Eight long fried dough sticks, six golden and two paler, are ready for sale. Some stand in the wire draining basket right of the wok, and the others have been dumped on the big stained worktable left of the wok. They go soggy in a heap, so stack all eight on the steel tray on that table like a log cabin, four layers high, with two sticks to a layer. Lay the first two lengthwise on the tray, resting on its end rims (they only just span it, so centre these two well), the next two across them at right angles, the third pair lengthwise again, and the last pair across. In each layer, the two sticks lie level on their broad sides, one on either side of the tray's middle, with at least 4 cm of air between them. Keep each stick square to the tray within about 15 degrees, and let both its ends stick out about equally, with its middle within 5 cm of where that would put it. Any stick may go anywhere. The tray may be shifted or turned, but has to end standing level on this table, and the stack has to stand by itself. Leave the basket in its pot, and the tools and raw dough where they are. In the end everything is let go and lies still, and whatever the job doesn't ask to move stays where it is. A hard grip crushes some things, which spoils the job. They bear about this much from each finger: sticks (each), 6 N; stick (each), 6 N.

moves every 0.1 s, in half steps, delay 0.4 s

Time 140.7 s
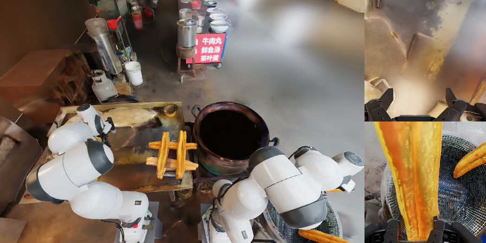C552 R677730308513599496482498402048e565612280 L365733386500600500548500412090e413611291

R424492558503506510500
R435492546502506506500
R432490545500506506500
R428492546501506508500
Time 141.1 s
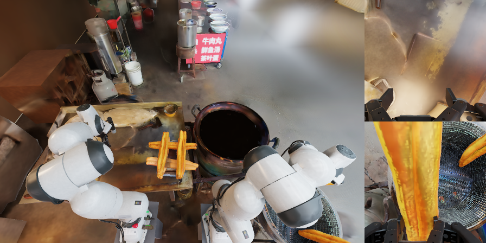C552 R668730317507600497483498402048e562611281 L365733386500600500548500412090e413611291

R422492552501504508500
R434492544500504506500
R432492543500506506500
R428492544500506506500
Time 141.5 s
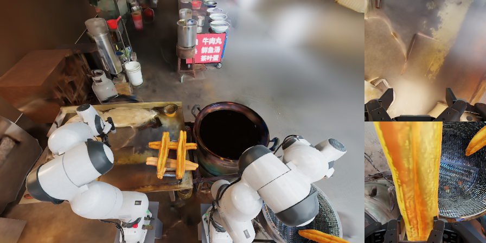C552 R658730325502600498483498401048e559611281 L365733386500600500548500412090e413611291

R423492548501506508500
R434492538502506506500
R432492538502506506500
R428492538500506506500
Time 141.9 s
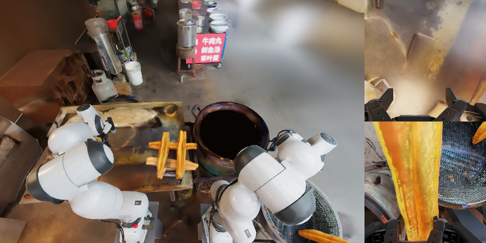C552 R648729334496600499485498401048e556611282 L365733386500600500548500412090e413611291

R419492542500506506500
R431492534499506504500
R429492535499506504500
R427492534499506504500
